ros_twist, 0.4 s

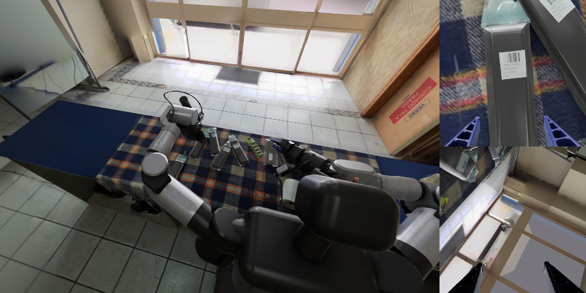R 416 80 214, 57 75 -34, -11 48 87, 55. L 459 463 68, 34 -6 -94, -18 -98 0, 57. Camera -103 195 800, 60 15 -79, 24 -97 0

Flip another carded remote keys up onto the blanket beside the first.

right_twist: {linear: {x: 0.000, y: 0.000, z: 0.000}, angular: {x: 0.00, y: 0.00, z: 0.00}}
right_gripper: {position: 0.056}
left_twist: {linear: {x: 0.033, y: -0.006, z: -0.097}, angular: {x: 0.00, y: 0.00, z: 0.00}}
left_gripper: {position: 0.057}
